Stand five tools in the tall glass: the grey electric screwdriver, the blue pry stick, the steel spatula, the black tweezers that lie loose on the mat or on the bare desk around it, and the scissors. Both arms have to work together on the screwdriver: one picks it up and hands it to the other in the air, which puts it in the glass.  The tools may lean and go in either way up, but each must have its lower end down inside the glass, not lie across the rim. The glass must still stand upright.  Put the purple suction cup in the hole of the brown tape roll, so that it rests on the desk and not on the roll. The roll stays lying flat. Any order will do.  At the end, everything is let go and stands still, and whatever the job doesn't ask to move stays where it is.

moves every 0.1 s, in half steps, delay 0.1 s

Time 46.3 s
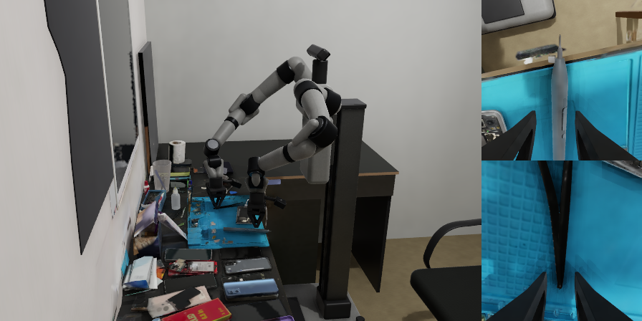C520 R472723694500600499536499407024e506622753 L514716643500600499492499400034e565610606

R500506502
R500506502
R502504502
R502504502502502500481
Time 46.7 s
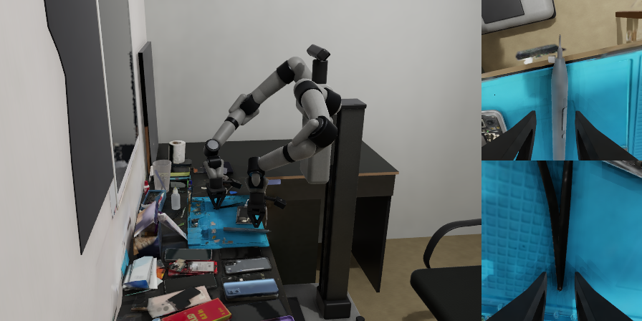C520 R472723694500600500536499407024e506623753 L514716643500600499492499400034e565610606

R500504502502502500481
R502504502500500500492
R502504502
hold
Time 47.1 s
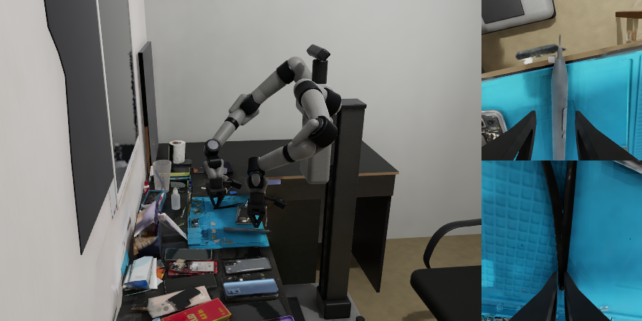C520 R472723694500600499535499406006e506622753 L514716643500600499492499400034e565610606

hold
R502502502500500500505
R496492499
R490480497
R488464498
R486450500
R481424504499500504500
R483404508499502508500
